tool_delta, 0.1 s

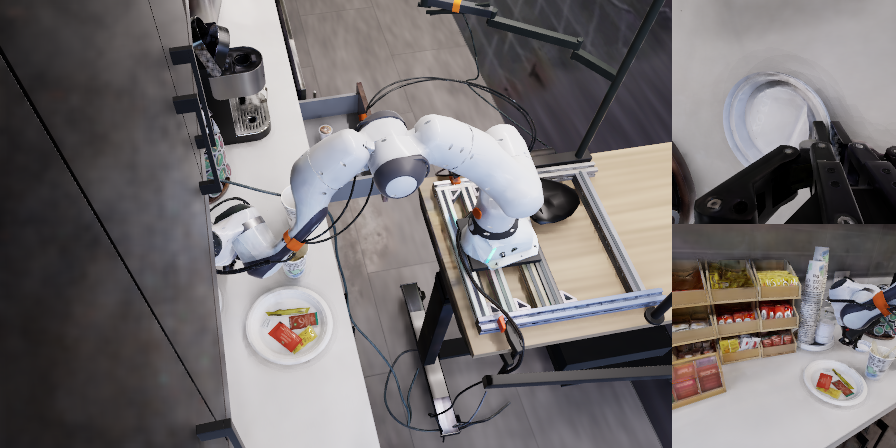R -294 1462 882, -1 88 47, 2 47 -88, 9. Camera 1484, 0 83 56, 100 0 0

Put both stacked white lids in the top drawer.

R498500499500500500501
